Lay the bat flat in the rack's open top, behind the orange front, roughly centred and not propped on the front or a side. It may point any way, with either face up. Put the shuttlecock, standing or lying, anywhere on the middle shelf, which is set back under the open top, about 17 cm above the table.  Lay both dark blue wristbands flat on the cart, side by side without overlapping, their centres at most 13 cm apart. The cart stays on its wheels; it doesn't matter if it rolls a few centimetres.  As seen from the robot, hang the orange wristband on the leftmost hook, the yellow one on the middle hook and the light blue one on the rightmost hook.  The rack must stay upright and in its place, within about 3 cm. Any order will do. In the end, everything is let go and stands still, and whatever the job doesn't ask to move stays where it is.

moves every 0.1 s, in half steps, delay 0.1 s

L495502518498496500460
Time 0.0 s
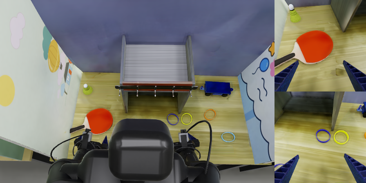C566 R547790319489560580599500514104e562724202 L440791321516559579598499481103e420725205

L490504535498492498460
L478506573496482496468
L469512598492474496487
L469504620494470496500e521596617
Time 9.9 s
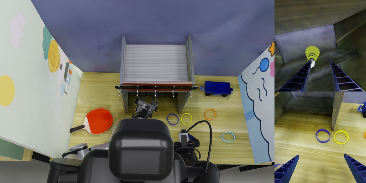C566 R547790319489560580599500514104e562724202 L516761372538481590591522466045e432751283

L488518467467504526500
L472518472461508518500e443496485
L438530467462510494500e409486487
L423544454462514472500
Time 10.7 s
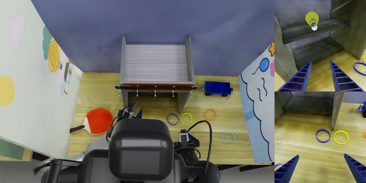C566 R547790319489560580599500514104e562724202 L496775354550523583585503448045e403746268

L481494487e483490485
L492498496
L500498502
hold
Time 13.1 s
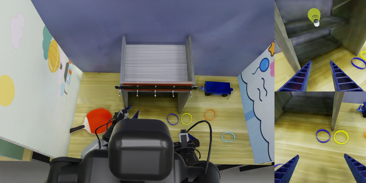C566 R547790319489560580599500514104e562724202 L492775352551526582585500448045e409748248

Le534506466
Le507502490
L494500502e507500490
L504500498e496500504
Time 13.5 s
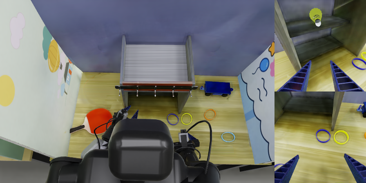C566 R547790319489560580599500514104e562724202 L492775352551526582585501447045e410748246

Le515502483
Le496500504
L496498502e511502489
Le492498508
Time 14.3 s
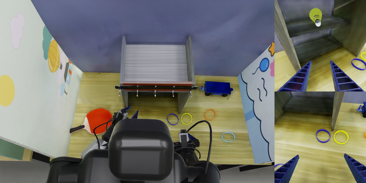C566 R547790319489560580599500514104e562724202 L492775352551526582585500447045e411748246

Le510502491
Le492498508
Le510502491
Le491498511
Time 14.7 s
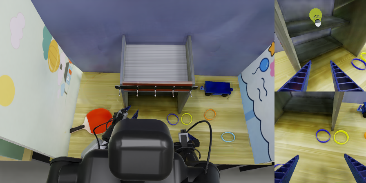C566 R547790319489560580599500514104e562724202 L492775352551526582585500447045e411748246

Le510502491
Le492498508
Le510502491
Le491498511
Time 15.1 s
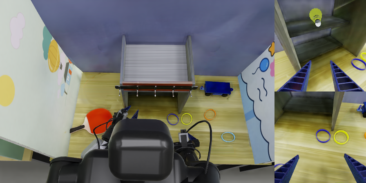C566 R547790319489560580599500514104e562724202 L492775352551526582585500447045e411748246

Le510502491
Le492498508
Le510502491
Le491498511
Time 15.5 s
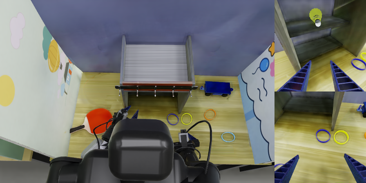C566 R547790319489560580599500514104e562724202 L492775352551526582585500447045e411748246

Le510502491
Le492498508
Le510502491
Le491498511
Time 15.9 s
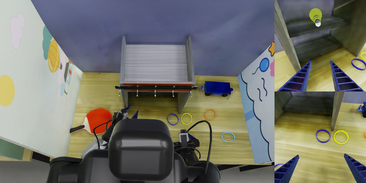C566 R547790319489560580599500514104e562724202 L492775352551526582585500447045e411748246

Le508502492
Le492498508
Le510502491
Le491498511
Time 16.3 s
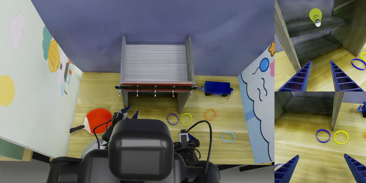C566 R547790319489560580599500514104e562724202 L492775352551526582585500447045e411748246

Le510502491
Le492498508
Le510502491
Le491498511
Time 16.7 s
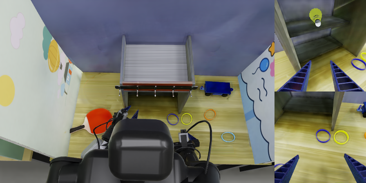C566 R547790319489560580599500514104e562724202 L492775352551526582585500447045e411748246

Le510502491
Le492498508
Le510502491
Le491498511
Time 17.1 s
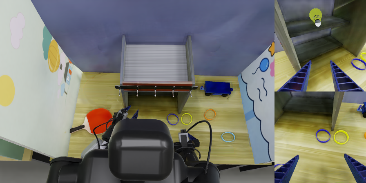C566 R547790319489560580599500514104e562724202 L492775352551526582585500447045e411748246

Le510502491
Le492498508
Le510502491
Le491498511
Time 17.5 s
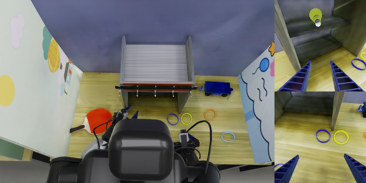C566 R547790319489560580599500514104e562724202 L492775352551526582585500447045e411748246

hold
hold
hold
hold
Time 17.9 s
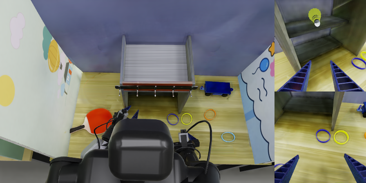C566 R547790319489560580599500514104e562724202 L492775352551526582585500447045e410748247

hold
hold
hold
hold
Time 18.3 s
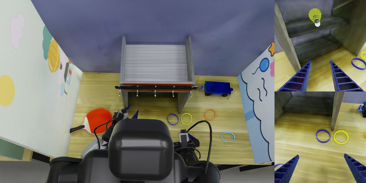C566 R547790319489560580599500514104e562724202 L492775352551526582585500447045e410748247

hold
L483508489502500508500
L467518478507500518500
L432534460510502533500
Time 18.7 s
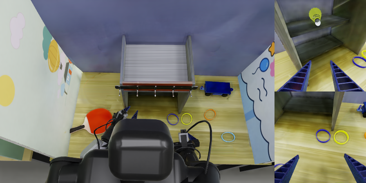C566 R547790319489560580599500514104e562724202 L490776350550527582585504447045e408747245

L405544449512502543500
L387552450511500553500
L383552455507496558500
L384544476501490560500
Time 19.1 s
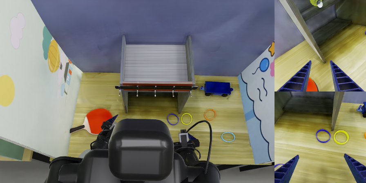C566 R547790319489560580599500514104e562724202 L470785341540535585577537448045e403740234

L389540492495484560500
L406526509487484557500
L419520515481482555500
L435504518475482550500
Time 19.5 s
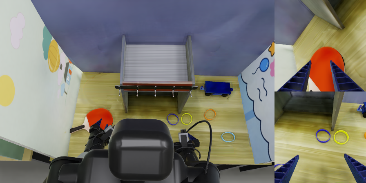C566 R547790319489560580599500514104e562724202 L449793339515551585562562452045e399737233

L445504511467482546500
L454494509460486540500
L458494500454488535500
L440496493453502519500
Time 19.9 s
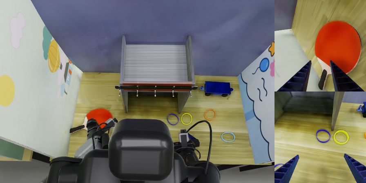C566 R547790319489560580599500514104e562724202 L435795340480573566542567438045e403745249

L423506484450512507500
L415506485460516500500
L433508488469518490500
L449508489481512491500
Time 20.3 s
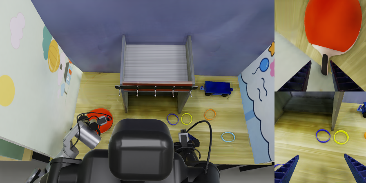C566 R547790319489560580599500514104e562724202 L422797336484590540531543416045e397743259

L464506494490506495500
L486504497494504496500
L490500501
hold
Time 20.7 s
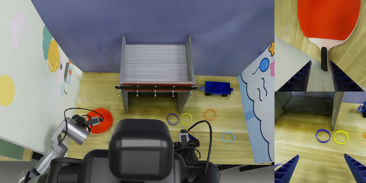C566 R547790319489560580599500514104e562724202 L416798335489593534529536411045e391738258

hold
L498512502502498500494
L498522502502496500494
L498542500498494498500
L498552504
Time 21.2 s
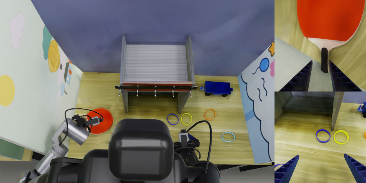C566 R547790319489560580599500514104e562724202 L415801335488593534530536412040e392738258

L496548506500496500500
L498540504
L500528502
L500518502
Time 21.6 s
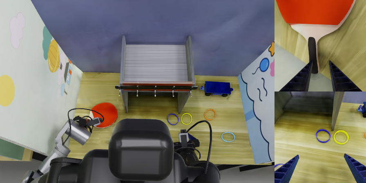C566 R547790319489560580599500514104e562724202 L414809336487593534532536413039e394740257

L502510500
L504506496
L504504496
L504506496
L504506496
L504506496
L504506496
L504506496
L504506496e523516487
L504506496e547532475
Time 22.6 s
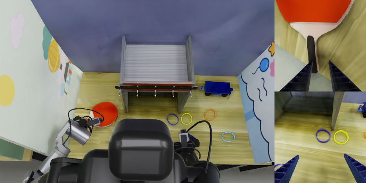C566 R547790319489560580599500514104e562724202 L414810337487593534532537413038e395741257

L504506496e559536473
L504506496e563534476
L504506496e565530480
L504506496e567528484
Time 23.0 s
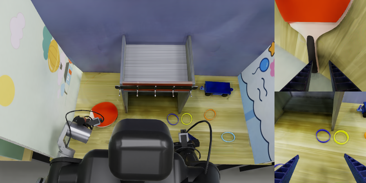C566 R547790319489560580599500514104e562724202 L414810337487593535531537412038e406747252

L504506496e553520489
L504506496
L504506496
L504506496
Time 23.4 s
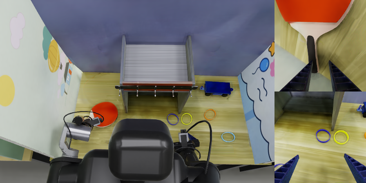C566 R547790319489560580599500514104e562724202 L414810337487593535532537413038e414750250

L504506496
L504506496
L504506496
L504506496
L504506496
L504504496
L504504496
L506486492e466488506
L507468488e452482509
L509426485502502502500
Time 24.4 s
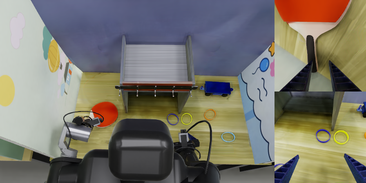C566 R547790319489560580599500514104e562724202 L414808336487593534533536413038e411749250

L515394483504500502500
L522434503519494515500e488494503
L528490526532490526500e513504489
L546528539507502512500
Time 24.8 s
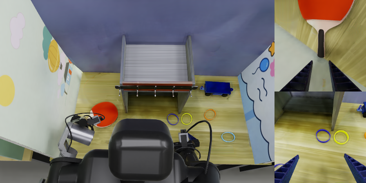C566 R547790319489560580599500514104e562724202 L416794336477588542533547418038e407748253

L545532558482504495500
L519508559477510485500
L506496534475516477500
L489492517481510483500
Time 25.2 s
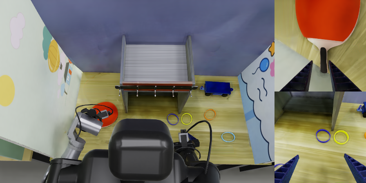C566 R547790319489560580599500514104e562724202 L424799344482592535529539413038e412750264

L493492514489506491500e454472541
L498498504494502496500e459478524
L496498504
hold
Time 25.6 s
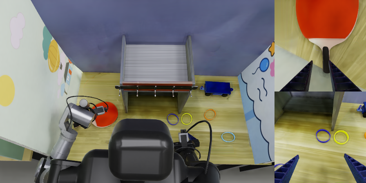C566 R547790319489560580599500514104e562724202 L423797346492596527527528408038e405746272

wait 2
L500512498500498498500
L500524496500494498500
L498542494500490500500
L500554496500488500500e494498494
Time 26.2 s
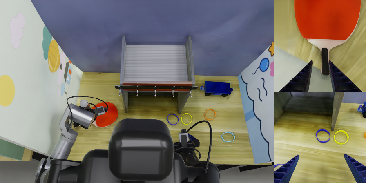C566 R547790319489560580599500514104e562724202 L422801346491596527530528409038e405746271

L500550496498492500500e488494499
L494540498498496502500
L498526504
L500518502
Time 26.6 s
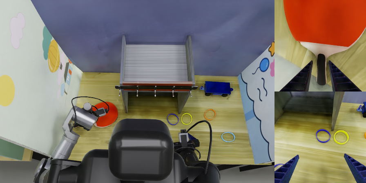C566 R547790319489560580599500514104e562724202 L422810346489596526535528411038e405746270

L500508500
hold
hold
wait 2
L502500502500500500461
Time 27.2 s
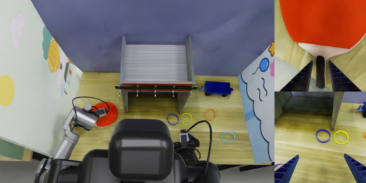C566 R547790319489560580599500514104e562724202 L422811346489596525536528411038e405747270

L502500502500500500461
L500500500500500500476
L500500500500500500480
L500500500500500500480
